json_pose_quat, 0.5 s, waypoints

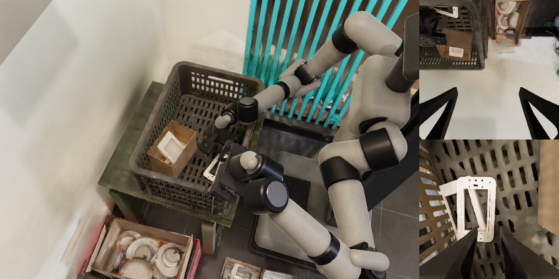R 405 86 597, 1 35 -94, 96 -28 -9, 32. L 347 316 925, 55 -2 -84, 2 100 -1, 89. Camera 265 661 1702, 14 -49 -86, -96 -29 0
{"right": {"position": [0.405, 0.086, 0.597], "rotation": [0.141, -0.791, -0.584, -0.111], "gripper": 0.032}, "left": {"position": [0.347, 0.316, 0.925], "rotation": [0.287, 0.007, 0.958, -0.010], "gripper": 0.089}}

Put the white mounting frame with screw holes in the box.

{"right": {"position": [0.405, 0.086, 0.566], "rotation": [0.144, -0.791, -0.584, -0.112], "gripper": 0.033}, "left": {"rotation": [0.287, 0.008, 0.958, -0.010]}}
